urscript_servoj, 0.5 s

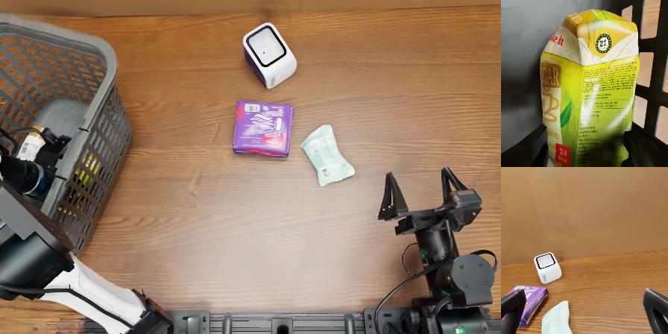R joints 4 0 1 -1 -3 10, 242 -225 213, 99 12 3, 12 -98 -15, 101. L joints 42 114 83 -71 17 63, 269 428 77, 5 -35 -94, -34 -89 32, 53. Camera 19 47 907, 34 2 -94, -1 -100 -3
servoj([0.0707, 0.0006, 0.0171, -0.0220, -0.0486, 0.1809]) # right
rq_move(1) # right
servoj([0.7353, 1.9942, 1.4544, -1.2441, 0.2924, 1.0911]) # left
rq_move(122) # left

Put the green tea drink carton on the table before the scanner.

servoj([0.7402, 1.9949, 1.5229, -1.3120, 0.2930, 1.0959]) # left
rq_move(128) # left
